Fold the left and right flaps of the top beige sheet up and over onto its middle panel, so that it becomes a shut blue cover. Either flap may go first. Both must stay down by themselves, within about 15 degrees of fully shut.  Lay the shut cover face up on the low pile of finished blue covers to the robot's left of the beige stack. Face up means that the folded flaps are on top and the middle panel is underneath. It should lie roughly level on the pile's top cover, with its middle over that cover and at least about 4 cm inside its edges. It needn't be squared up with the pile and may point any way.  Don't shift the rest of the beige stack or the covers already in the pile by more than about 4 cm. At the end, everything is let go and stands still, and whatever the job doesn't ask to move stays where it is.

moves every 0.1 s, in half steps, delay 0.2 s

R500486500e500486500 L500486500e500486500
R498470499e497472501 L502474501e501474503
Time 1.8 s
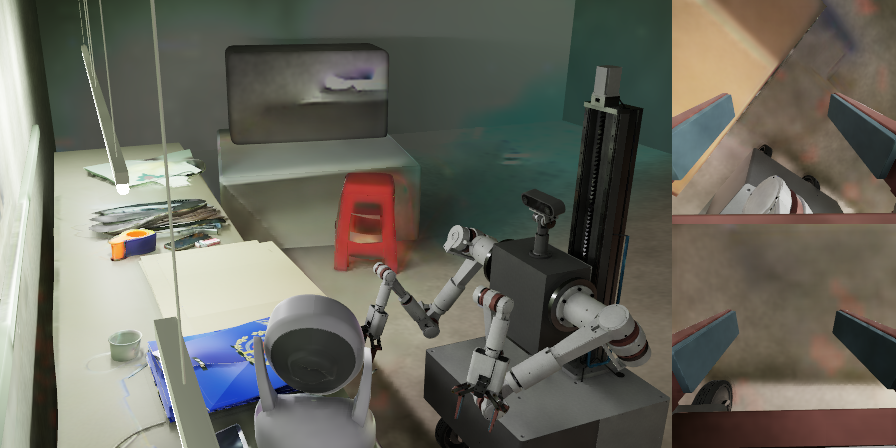C520 R523838810473595488464502593080e589827853 L583775623480597488412487546078e603779655 E500512

R496464498e505460504 L502468501e505468504
R497462501e509456504 L503466503e505464504
R499464502e504460502 L504466502e504466502
R498462499e499462502 L504466502e502466501
R498462499e497462501 L501466503e501466503
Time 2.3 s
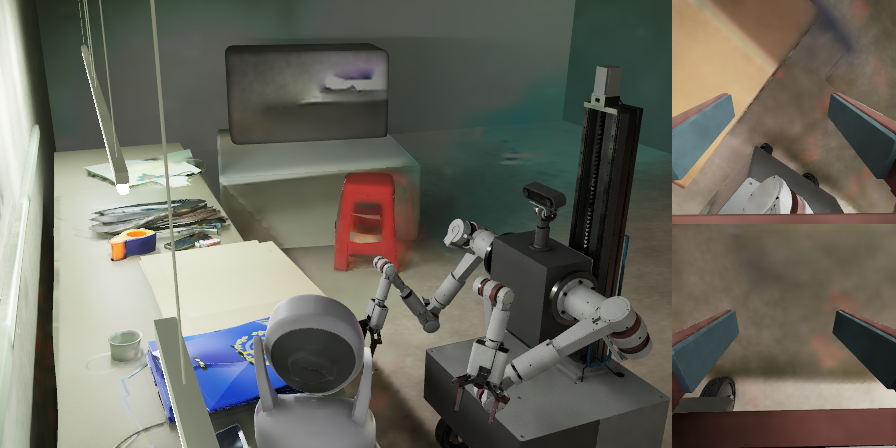C520 R523831810473595488464502593080e588821853 L583768622480597488412488546078e603772655 E500512

R498462499e499462502 L501466503e501466503
R498462499e497462501 L504466502e501466503
R498462499e497462501 L504466502e499464502
R497462501e497464501 L501466503e501466503
R497462501e497462501 L501466503e502466501
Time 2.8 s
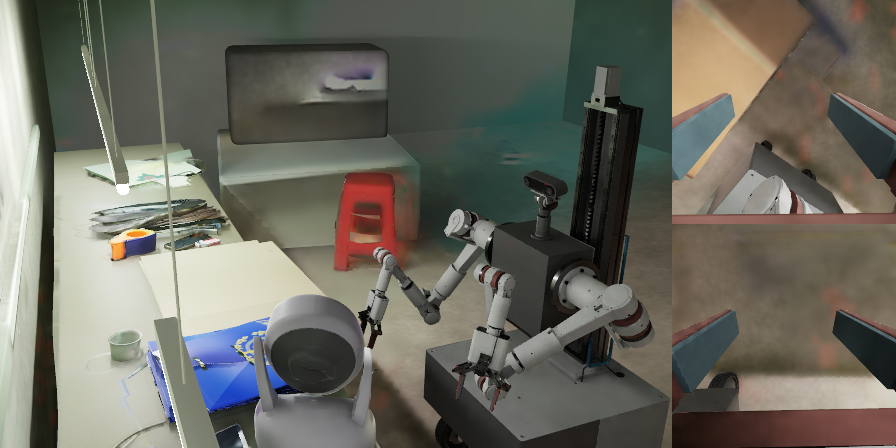C520 R523822810473595488464502593080e589812853 L583759622480597487412488546078e603763655 E500512

R498462499e499462502 L504466502e502466501
R498462499e497462501 L504466502e501464503
R498462499e497464501 L502466501e499464502
R498462499e497464501 L502466501e500466500
R498462499e499462502 L503466503e502466501
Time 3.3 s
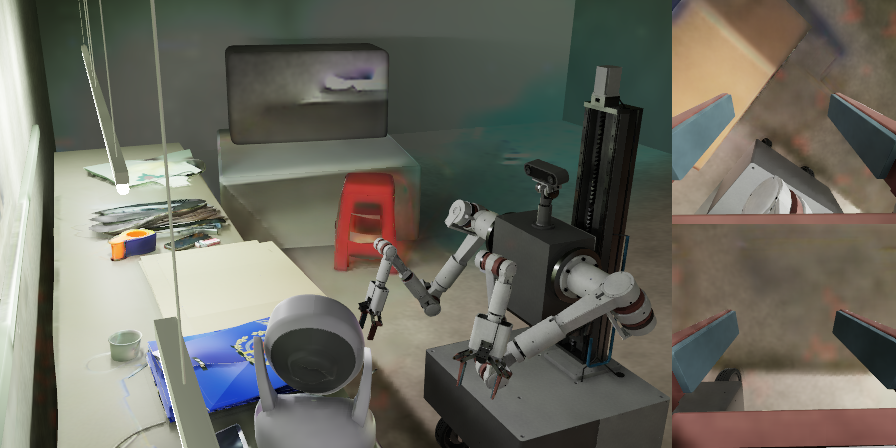C520 R523814810473595488464502593080e589804853 L583750622480597487412488546078e603755655 E500512

R497462501e499462502 L503466503e501466503
R497462501e499462502 L504466502e501464503
R498462499e497464501 L502466501e499466502
R498462499e497464501 L502466501e499464502
R496464498e506460502 L502466501e504466502
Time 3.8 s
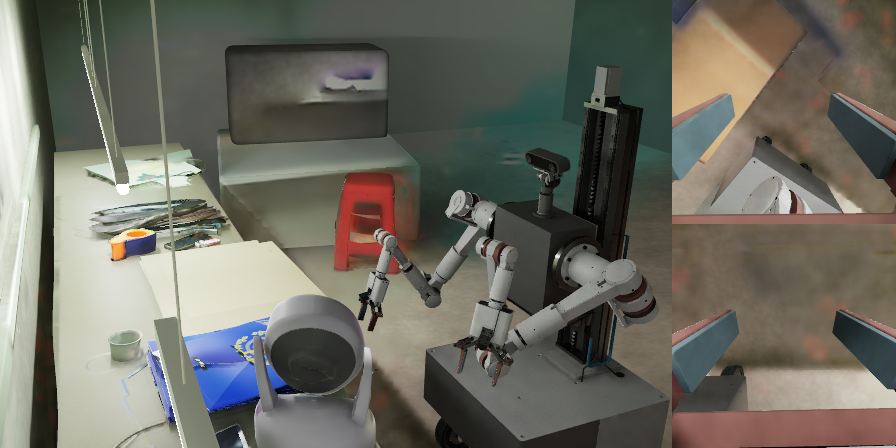C520 R524805810473596488464502593080e589795853 L583741622480597487412487546078e603746655 E500512

R498462499e507456503 L503466503e506464502
R497462501e501460503 L503466503e503464503
R497462501e499462502 L504466502e501464503
R498462499e499464502 L502466501e500464500
R498462499e497464501 L501466503e500466500
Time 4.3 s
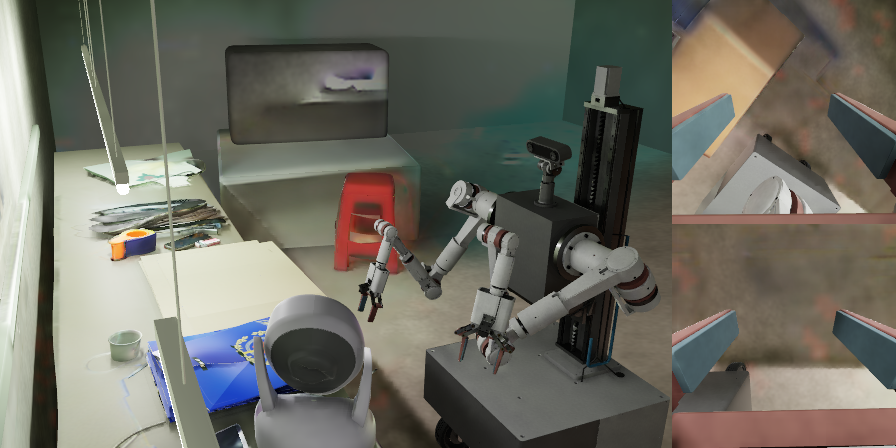C520 R523796810473595488465502593080e588786853 L583733622480597487412488546078e603737655 E500512

R496464498e505460504 L501466503e504466502
R499462502e507456505 L504466502e506464502
R499462502e501460503 L504466502e503464503
R498462499e499462502 L504466502e501464503
R498462499e499462502 L503466503e501464503
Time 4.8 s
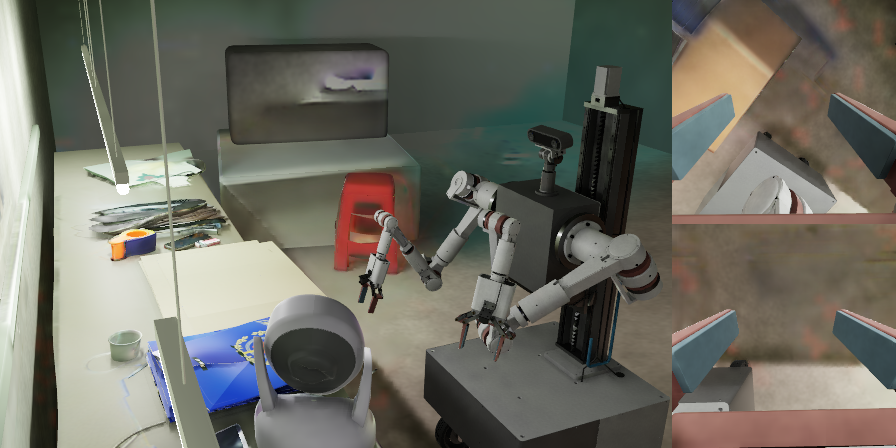C520 R523788809473595488464502593080e588778853 L583725623480597488412488546078e603729655 E500512

R498462499e499462502 L501466503e500466500
R498472499e497472501 L502474501e500474500
R498486499e497486501 L504488502e499488502
R497496501e502494501 Le501498503
R497496501e502494501 Le503500503
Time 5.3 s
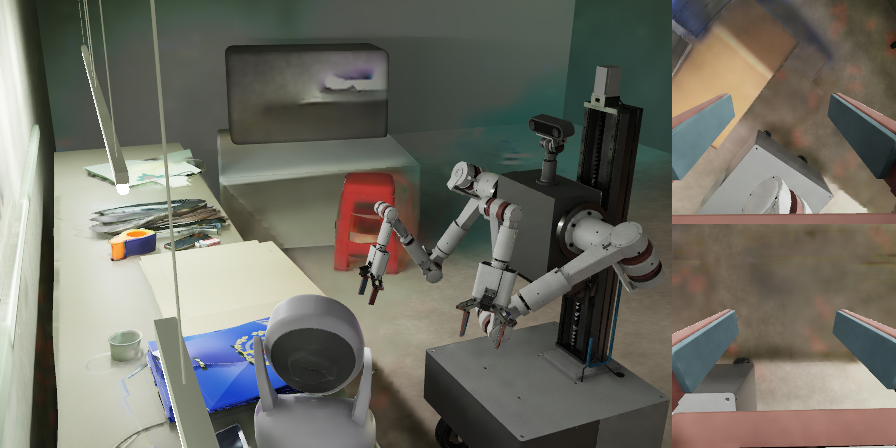C520 R524780810473596488465502593080e588770853 L583716623479597487412487546078e603721655 E500512

Re501494503 Le504500502
Re501494503 Le504500502
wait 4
B499495501
B499490501
B498486500
B498482500
B497481500
B497481500
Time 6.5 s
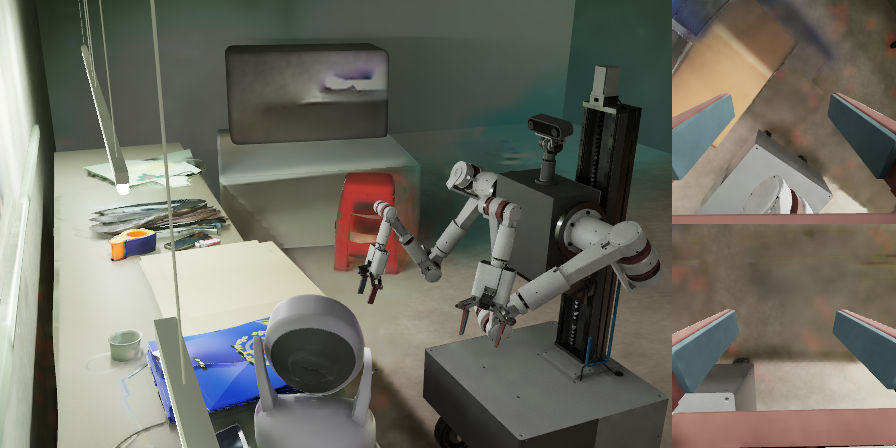C520 R523780811473596488464502593080e588770855 L582716624480597487412487546078e602721657 E500512

B497481500
B497481500
B497481500
B497481500
B497481500
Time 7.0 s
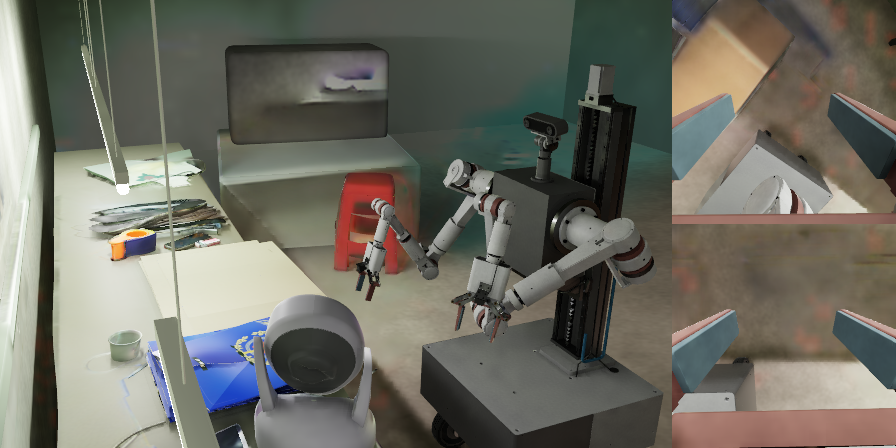C520 R521780817473596488464502593080e586770861 L581716630480597487412487546078e600721663 E500512

B497481500
B497481500
B497481500
B497481500
B497481500
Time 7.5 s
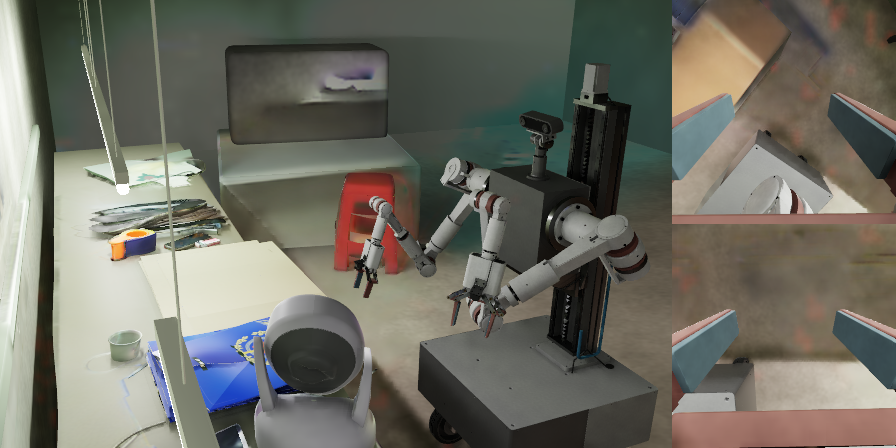C520 R520780823473596488464502593080e584770866 L579716635480597487412487546078e599721668 E500512

B497480500
B497480500
B497480500
B497481500
B497481500
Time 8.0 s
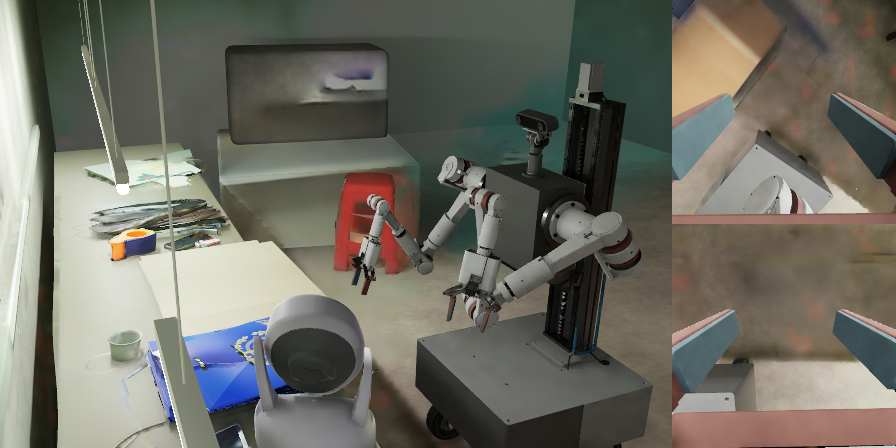C520 R518780829473596488464502593080e583770872 L577716641480597487412487546078e597721674 E500512

B497481500
B497481500
B497481500
B497481500
B497481500
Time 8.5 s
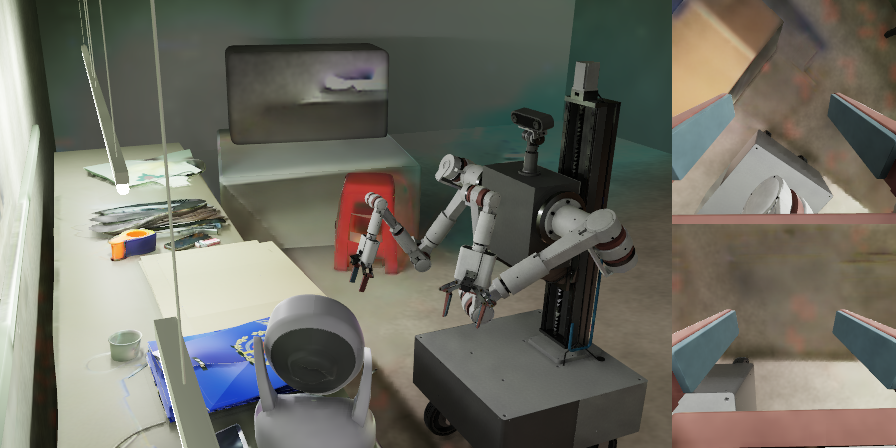C520 R516780835473596488464502593080e581770879 L576716648480597487412487546078e595721681 E500512

B497481500
B497481500
B497481500
B497481500
B497481500
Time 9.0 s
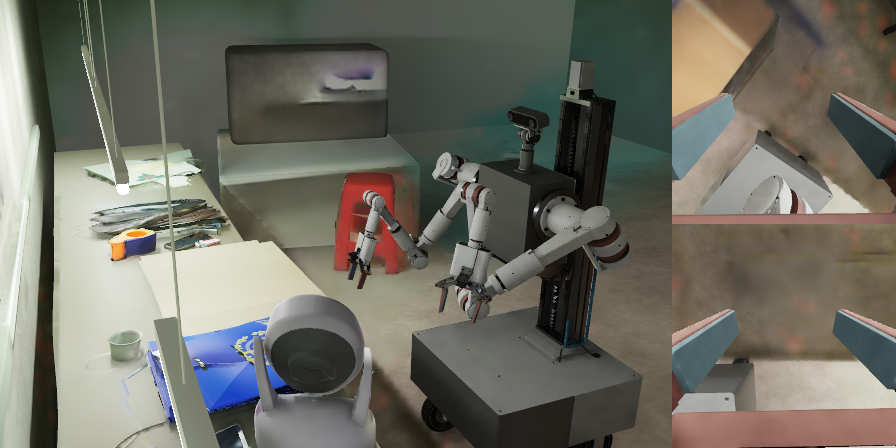C520 R515780841473596488464502593080e579770885 L574716654480597487412487546078e594721687 E500512

B497481500
B497481500
B497481500
B497481500
B497481500
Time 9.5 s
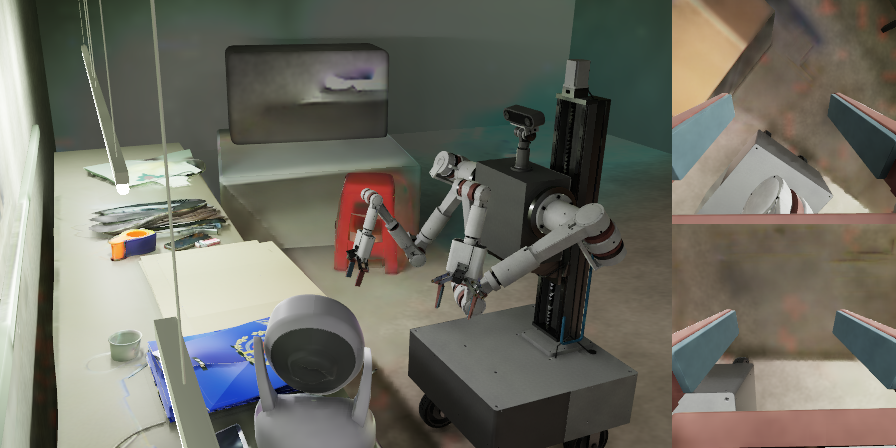C520 R513780847473596488464502593080e578770890 L572716660480597487412487546078e592721692 E500512

B497481500
B497481500
B497481500
B497481500
B497480500
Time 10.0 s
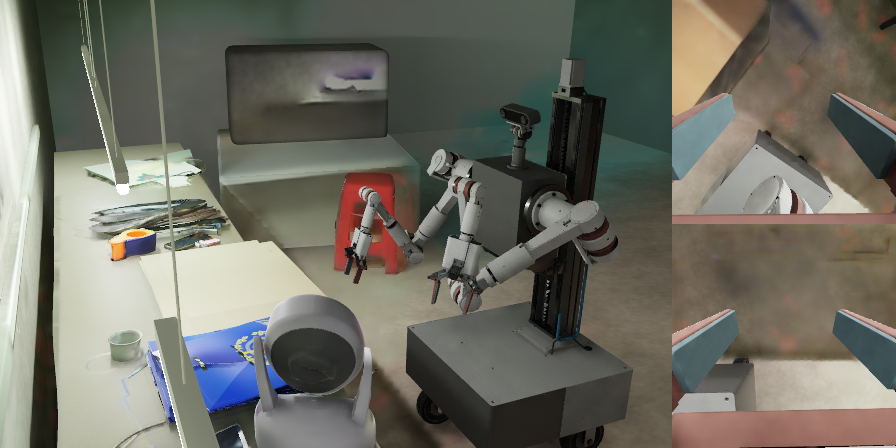C520 R512780852473596488464502593080e576770896 L571716665480597487412487546078e591721698 E500512

B497480500
B497480500
B497481500
B497481500
B497481500
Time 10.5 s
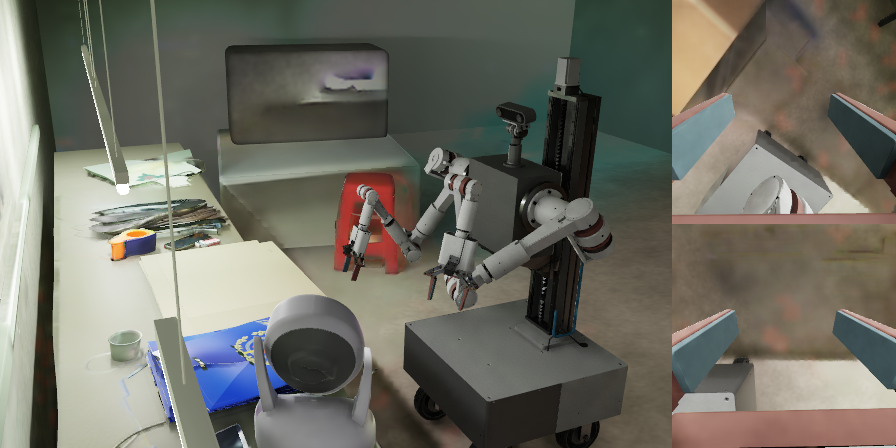C520 R510780859473596488464502593080e574770902 L569716672480597487412487546078e589721704 E500512

B497481500
B497481500
B497481500
B497481500
B497481500
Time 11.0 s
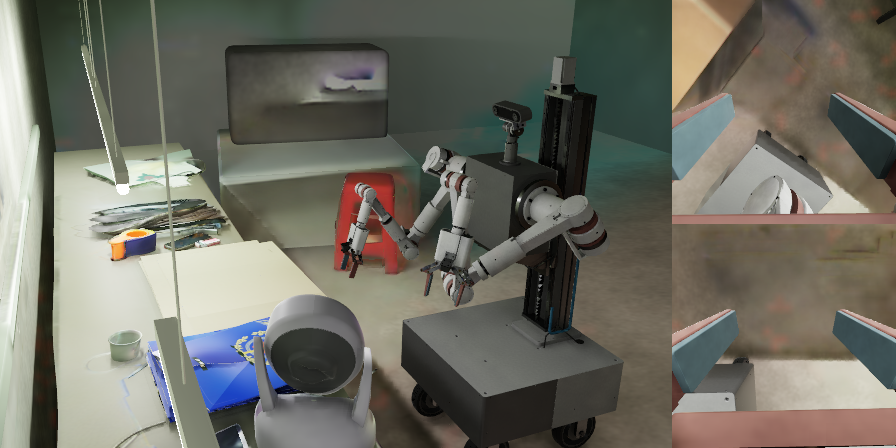C520 R508780865473596488464502593080e573770908 L567716678480597487412487546078e587721710 E500512

B497481500
B497481500
B497481500
B497481500
B497481500
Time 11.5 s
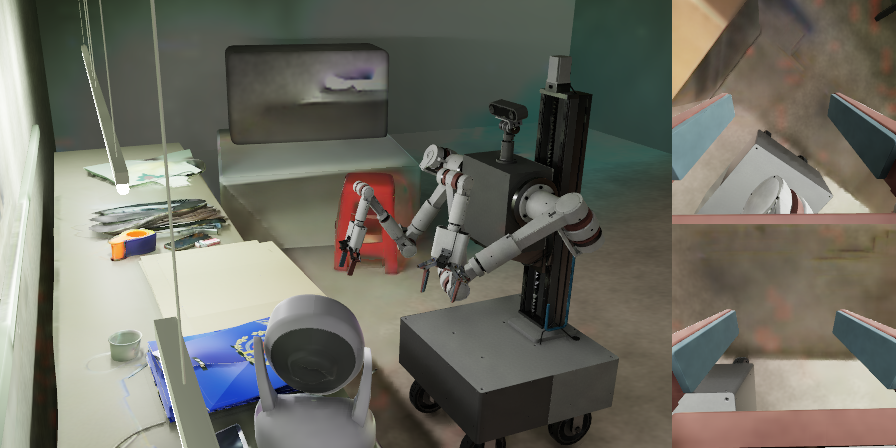C520 R507780870473596488464502593080e571770914 L566716683480597487412487546078e586721716 E500512

B498486500
B499491500
B499495500
hold
hold
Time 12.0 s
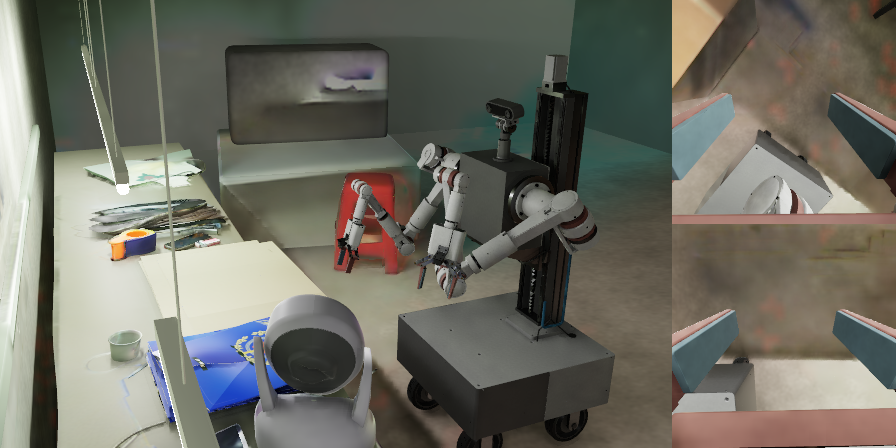C520 R505780875473596488464502593080e570770919 L564716688480597487412487546078e584721721 E500512

hold
hold
R489498489497506503466 L489506489497494503466
R479498478493510508466 L480512479493488506466
R470496468487514510474 L475520470491484507474
R463494463485518511493 L469522464487480510493
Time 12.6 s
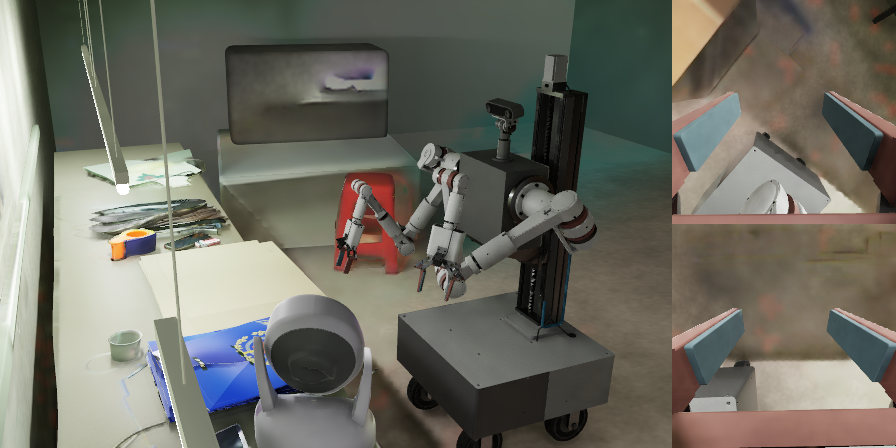C520 R504780875472595488466502594072e570770919 L564717688479597486411487544071e584722721 E500512

R458490455480520511500 L463526459486476514500
R453488451478522512500 L458528455485474515500
R447484446474526515500 L455530451484472519500e540558492
R444480441472528517500e528508462 L451530450481470525500e549566485
R445474439467530517500e532506459 L450528447480470528500
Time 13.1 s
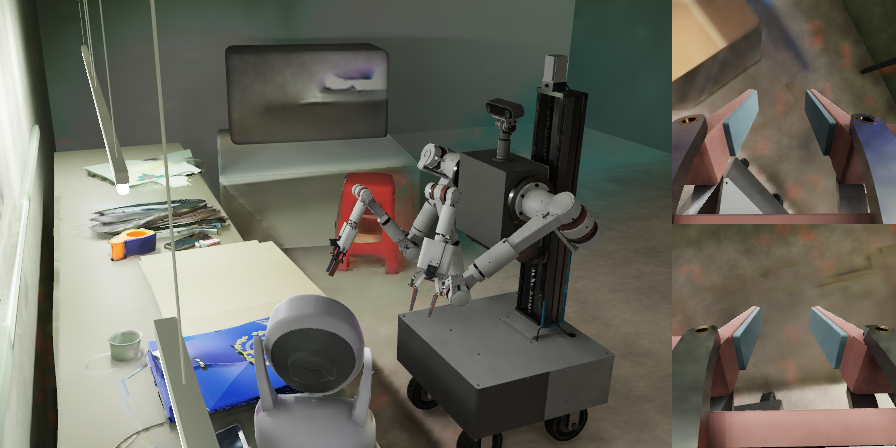C520 R491777863456587478484516597044e575772910 L553723676471590468405478524043e591733725 E500512

R443468438465530518500 L448524453478472532500
R446460437461530516500 L445520465480476539500e572574497
R446454437458530518500 L441516474480478544500e582576484
R449448440456528517500 L444510488482484544500
R457446441455526516500 L441506506487490549500
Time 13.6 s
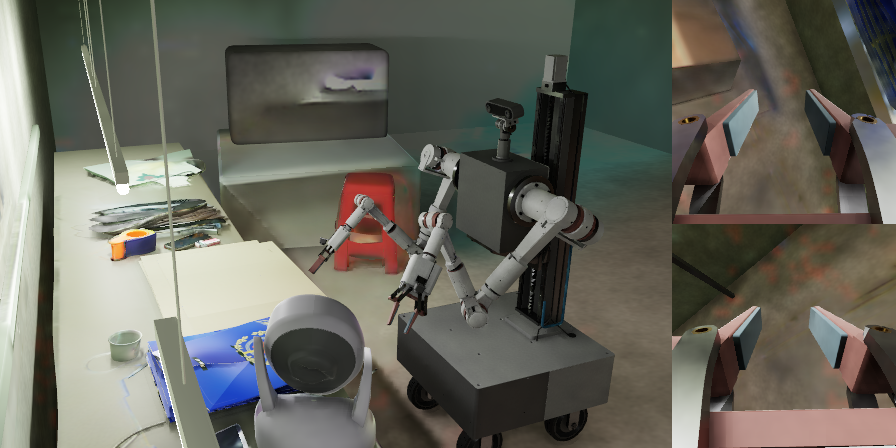C520 R474767847434568468506547588044e584774897 L537728664456569443414449506043e606751726 E500512

R462440446455524516500 L442502530491496553500e593560499
R467438448453522515500 L445502549494504552500e599556484
R471434454453520515500e534494469 L453498563496510548500
R479436457453516513500e527496481 L458498578501514546500
R487436464458512513500 L461498586507516542500e577530501
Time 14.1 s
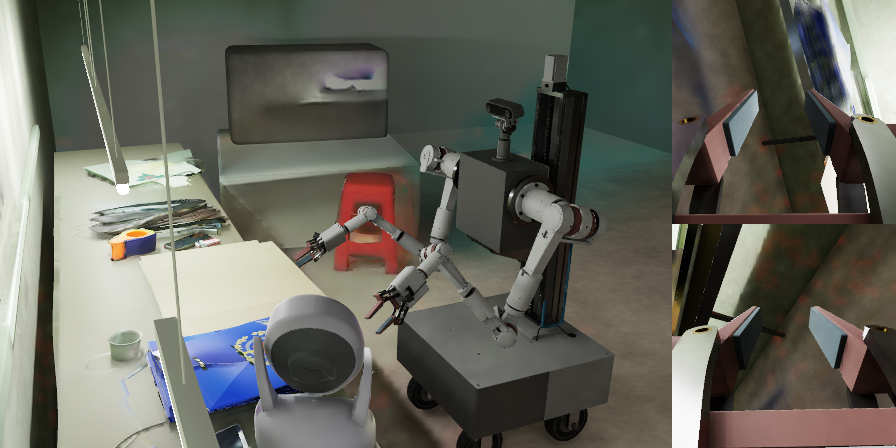C520 R463752835418543463513578561044e595773882 L522727668435538434444417507043e627766726 E500512

R491438468458512513500 L466498588508518538500e569522489
R494440472461510512500e519496490 L470494583508520533500
R500446474466506510500e509500504 L475500578510520528500
R501452481472504510500 L479498567508518523500
R502458484473504508500 L484500560508516518500e528506490
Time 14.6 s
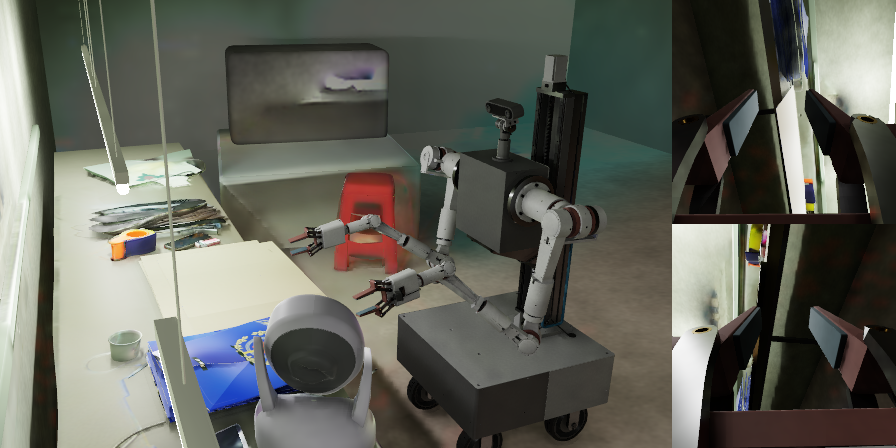C520 R459735826409516462508597522044e602772877 L512724690416511447483402507043e645774729 E500512

R503466486478502506500 L489498547507512514500e519502484
R504474491483502504500e497504514 L493496538504510510500
R502486496492502503500e492506520 L496498520504506506500
R501496498 L498502506
hold
